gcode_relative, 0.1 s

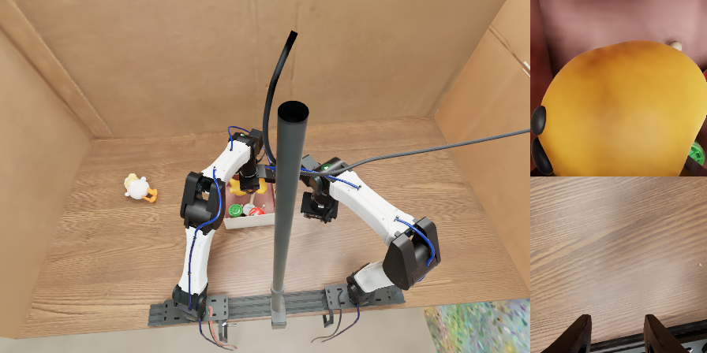R 211 -138 176, 0 0 -100, -30 -95 0, 32. L 395 61 91, 2 0 -100, -100 -1 -2, 51. Camera -163 38 988, 55 -3 -83, -8 -100 -2

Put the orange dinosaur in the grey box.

T1 G91 G1 X0.0 Y0.0 Z0.0 A0.0 B0.0 C0.0 S32.5
T2 G91 G1 X-0.3 Y0.2 Z-10.8 A-0.2 B0.0 C0.0 S11.4
